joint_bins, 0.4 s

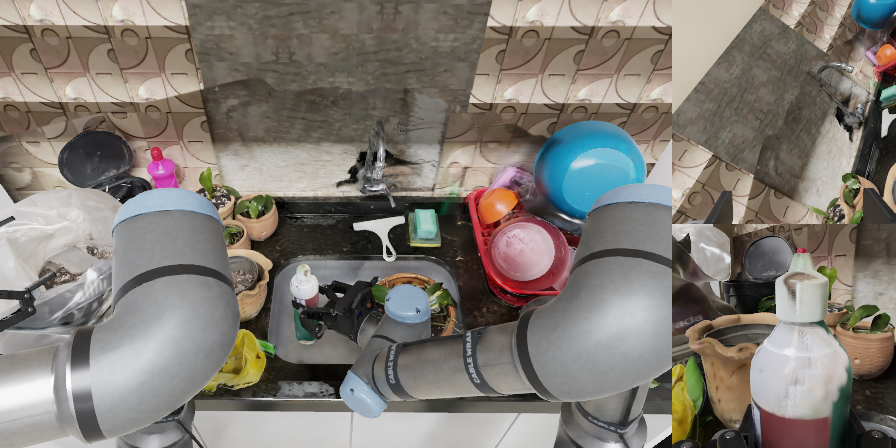R joints -31 -105 -128 -137 -84 181, 442 118 119, 59 79 -18, 80 -60 0, 58. L joints 18 -73 -102 -177 52 230, 263 460 482, 82 -55 -11, -39 -42 -82, 87. Camera -155 46 957, 70 0 -72, 1 -100 0

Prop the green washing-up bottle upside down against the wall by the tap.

127 138 133 114 127 128 52 128 128 128 128 128 128 255
